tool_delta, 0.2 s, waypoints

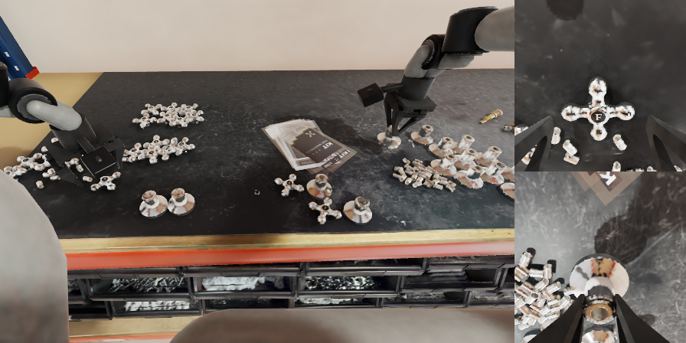R 330 361 500, 1 100 0, -4 0 100, 25. L -336 395 380, 0 100 0, -68 0 -73, 77. Base. Camera 439, 0 71 70, 100 0 0

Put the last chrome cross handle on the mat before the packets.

R523482499500500500475 L501499504500500500501 B500500500
